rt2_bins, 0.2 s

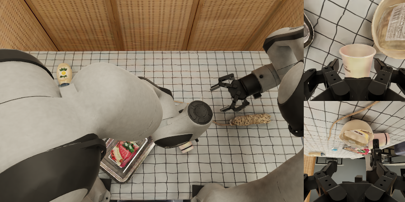R 378 -235 153, -33 83 -45, -92 -38 -2, 85. L 239 -115 52, 0 -1 -100, 50 -87 1, 70. Camera 62 5 866, 38 2 -93, 7 -100 1

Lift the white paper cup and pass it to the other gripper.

0 128 128 128 128 128 128 0 126 131 118 128 127 128 43
